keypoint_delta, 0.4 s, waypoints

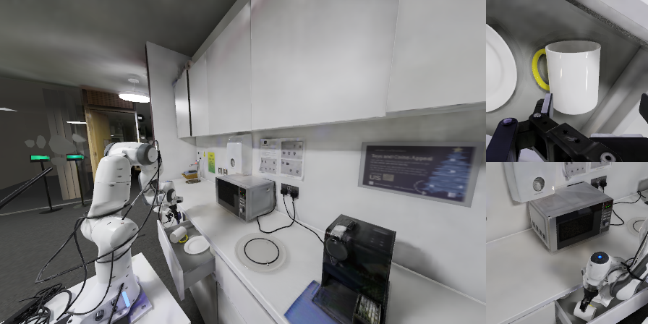R -535 613 1028, 3 100 9, -92 0 39, 87. Camera 562, 0 14 99, 100 1 0

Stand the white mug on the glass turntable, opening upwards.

R500503508504499498495500500
